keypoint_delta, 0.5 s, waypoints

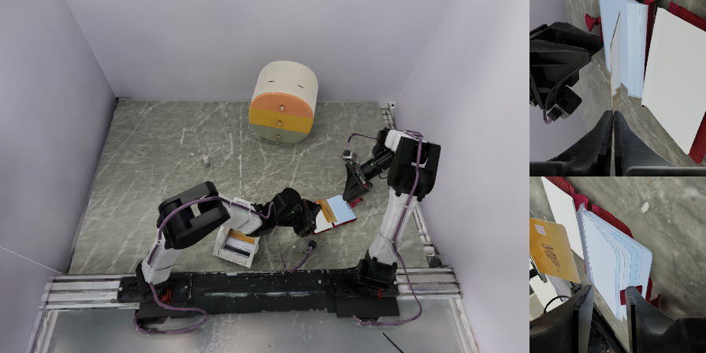R 317 903 468, -73 62 -29, 59 79 20, 27. L 210 877 407, 89 44 15, -41 90 -15, 0. Camera 938, 4 86 51, 100 -4 0

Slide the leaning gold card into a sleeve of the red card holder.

R498498501496496504500504507 L500502500501496501498504499
